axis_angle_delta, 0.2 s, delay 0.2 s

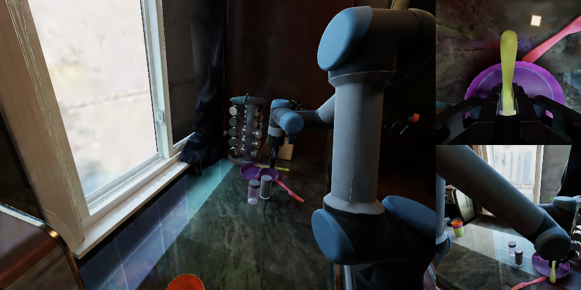R 384 -379 68, 1 0 -100, -18 98 0, 13. Camera 240 528 551, 39 -83 -40, -90 -43 1

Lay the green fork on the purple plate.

position: 4.0 2.3 -0.5; rotation: 0.03 0.01 -1.00 14.1; gripper: 0.0
